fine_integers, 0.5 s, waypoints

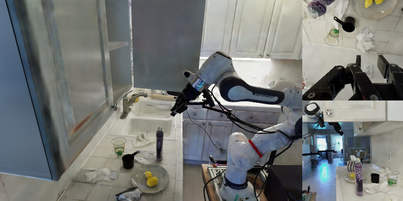R 381 30 435, 55 -16 -82, 9 99 -13, 28. Camera 473 861 820, 2 -93 -37, -100 -2 0
38055,2999,43546,654,25383,-2027,2845

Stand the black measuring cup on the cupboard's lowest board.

55374,3709,33234,5521,23684,-3996,2797
